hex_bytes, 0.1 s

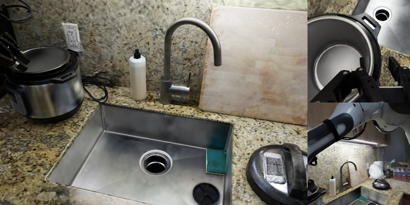R -392 390 732, 60 79 12, 17 2 -98, 42. Camera 787, 0 59 81, 100 0 0

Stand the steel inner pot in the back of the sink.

8048017FD8007FC809866
